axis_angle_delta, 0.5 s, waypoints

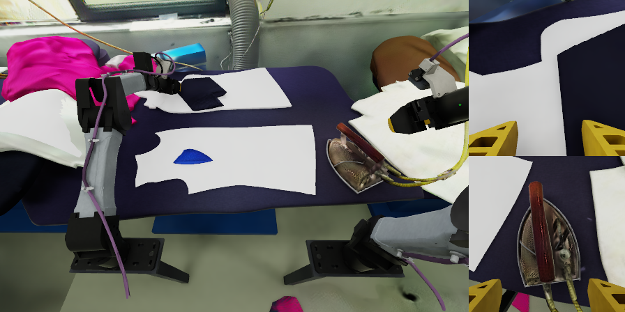R 255 -399 226, 47 15 -87, 29 -96 -1, 58. L 694 288 32, 77 -28 -58, -34 -94 1, 41. Camera -84 -8 553, 59 2 -81, 1 -100 -1

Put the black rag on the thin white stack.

right position: 0.0 0.0 0.0; rotation: -0.69 -0.72 -0.04 0.1; gripper: 5.8
left position: -7.5 1.1 7.4; rotation: 0.22 0.94 0.27 6.1; gripper: 5.4
